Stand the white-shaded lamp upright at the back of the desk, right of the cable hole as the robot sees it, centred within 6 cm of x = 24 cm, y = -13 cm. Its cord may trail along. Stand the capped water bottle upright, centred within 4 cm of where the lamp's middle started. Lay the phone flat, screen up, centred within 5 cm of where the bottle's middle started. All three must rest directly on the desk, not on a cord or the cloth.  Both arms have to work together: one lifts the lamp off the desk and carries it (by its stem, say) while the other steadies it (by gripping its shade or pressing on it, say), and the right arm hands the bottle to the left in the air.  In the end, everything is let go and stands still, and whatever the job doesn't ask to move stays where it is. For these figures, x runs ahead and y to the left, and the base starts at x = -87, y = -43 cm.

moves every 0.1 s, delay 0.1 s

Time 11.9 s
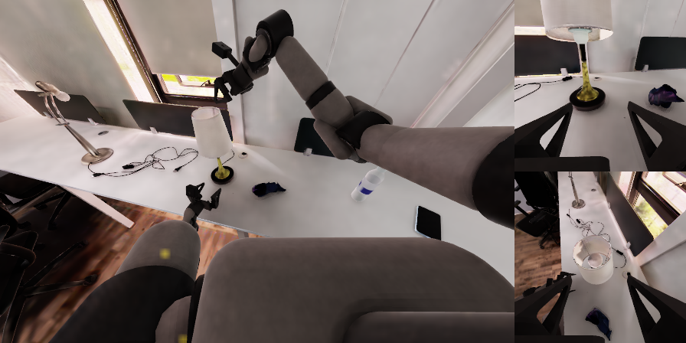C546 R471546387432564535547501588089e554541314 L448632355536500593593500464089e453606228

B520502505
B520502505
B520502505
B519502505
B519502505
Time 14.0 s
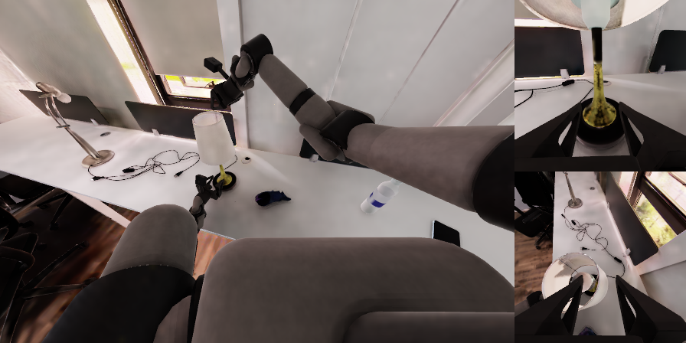C546 R461555391433565536548501588052e545539311 L452634372539501592592499461060e452606244

R488519504 L510496526
R492517504 L506496518
R493514504 L505496511
R496507502 L503498505
R498503500 L502499503
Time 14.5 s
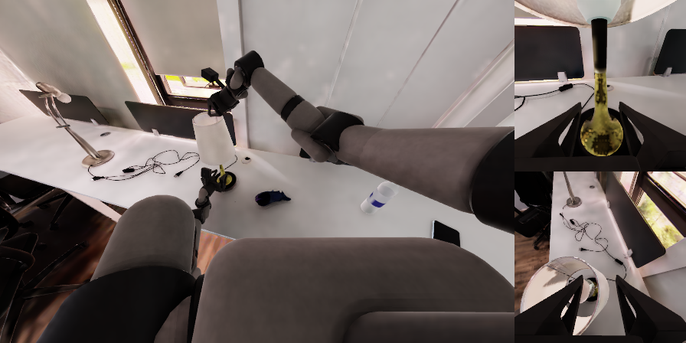C546 R457562394433565536548500588052e541540311 L455634380538500592592500462060e453606253

L501499502
L501498502
L501498501
L501499501
L502499501
hold
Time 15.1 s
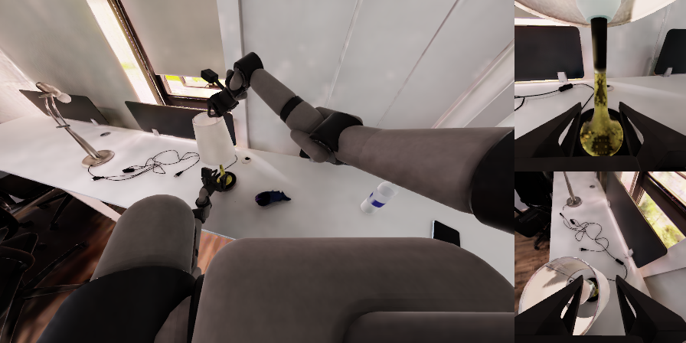C546 R456563393433565536548501588052e540540311 L455634381538500592592500462060e453606254

hold
hold
hold
R500500500500500500483 L501499504501500500483
R500500499500500500483 L501499508501500500483
R500500499500500500460 L502499507500500500460
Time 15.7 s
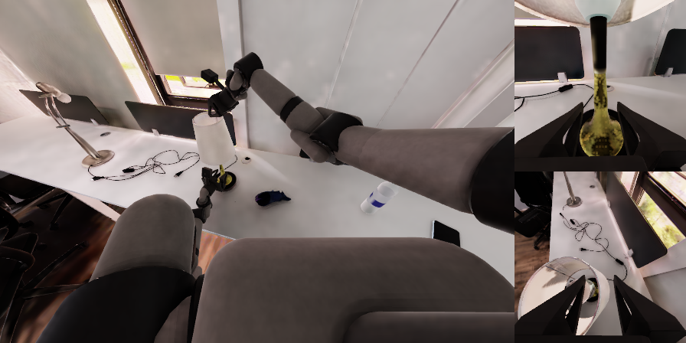C546 R456563394433565536548501588039e540540311 L455634382538500593593500462048e454606255

R500500499500500500466 L502498503500500500460
R499499499500500500479 L501501500500500500469
R500500499500500500489 L499501499500500500479
R500500499500500500489 L499501500500500500479
R500500500500500500489 L499501500500500500479
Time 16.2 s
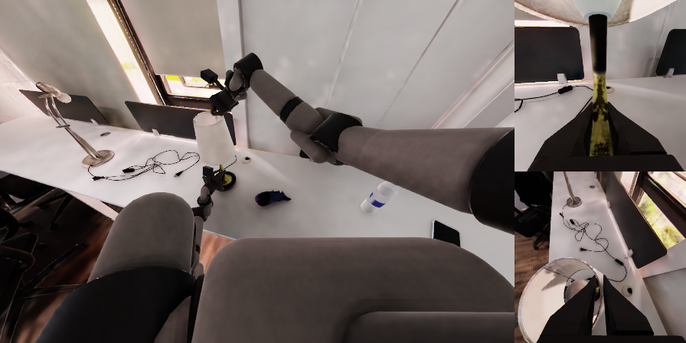C546 R456563393433565537548500588011e540540311 L456633383538499593593500462022e454605256

R501495500 L501494500
R503490501 L503489500
R508485502500501500490 L507481502
R512478504 L510475505501501500490
R522479508501504501490 L519476509501504500490
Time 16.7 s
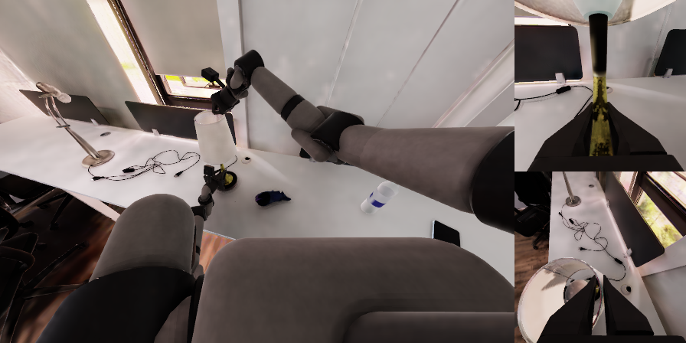C546 R458561394434565537549500587011e541540311 L458631383538501592592499462022e454606255

R530483510501506501490 L526480511502505500490
R541490513500508501490 L537486514502508500490
R547493516500509501490 L542490516501509500490
R550496517500510501490 L546492518501510500490
R550497516500510500490 L545492518502509500490
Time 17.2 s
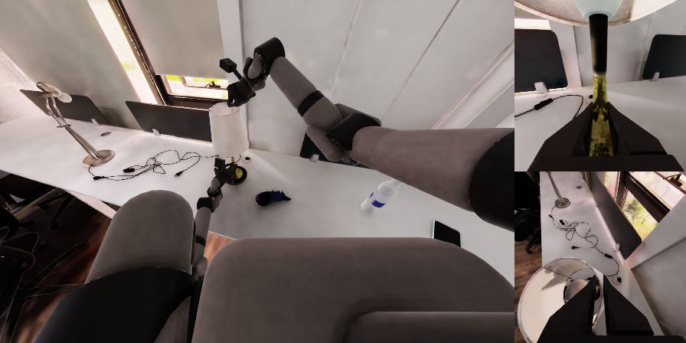C546 R476556399438565544558500581011e550541312 L474627388548501588588499452022e455605260

R549496515501510500490 L544491519502509499490
R549495515501510501490 L544490518502510499490
R549495515501510501490 L544490518502510500490
R549495515501509501490 L545490518502509500490
R544497513501508500490 L541493517502508499490
